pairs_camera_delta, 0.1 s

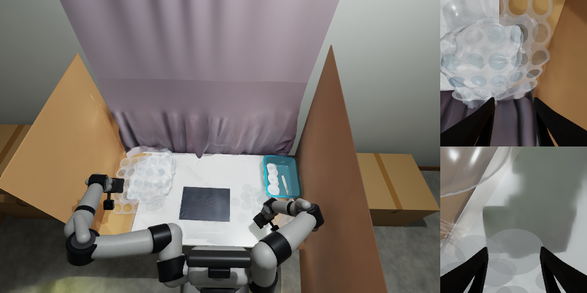R 238 432 1337, -2 56 83, -81 48 -34, 53. L -506 198 1155, -10 24 97, -99 -4 -10, 40. Camera 1387, 2 -56 -83

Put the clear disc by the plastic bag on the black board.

R: position x=-26 y=-8 z=+2 rotation rx=-0.1 ry=+0.1 rz=+0.9 grip=-11 | L: position x=+0 y=+0 z=+0 grip=+1
